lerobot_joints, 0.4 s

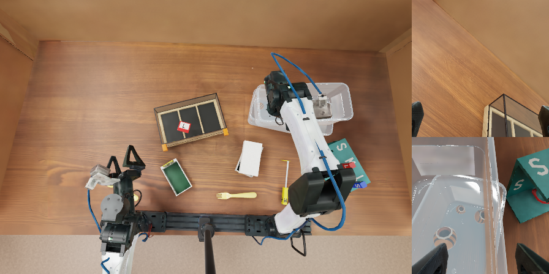R joints 9 114 97 -79 50 98, 374 -327 185, 3 -77 -64, -100 -5 0, 52. L joints -3 0 5 -16 -17 -39, 228 286 176, 95 25 -19, 31 -76 58, 94. Camera 156 9 862, 20 0 -98, 4 -100 0
{"right_j1.pos": 8.9, "right_j2.pos": 114.2, "right_j3.pos": 97.1, "right_j4.pos": -79.0, "right_j5.pos": 50.2, "right_j6.pos": 98.5, "right_grip.pos": 55, "left_j1.pos": -3.4, "left_j2.pos": -0.4, "left_j3.pos": 5.2, "left_j4.pos": -15.7, "left_j5.pos": -17.0, "left_j6.pos": -39.2, "left_grip.pos": 100}

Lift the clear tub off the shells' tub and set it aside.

{"right_j1.pos": 8.9, "right_j2.pos": 114.1, "right_j3.pos": 96.6, "right_j4.pos": -79.1, "right_j5.pos": 49.8, "right_j6.pos": 98.4, "right_grip.pos": 0, "left_j1.pos": -3.4, "left_j2.pos": -0.4, "left_j3.pos": 5.2, "left_j4.pos": -15.7, "left_j5.pos": -17.0, "left_j6.pos": -39.2, "left_grip.pos": 100}
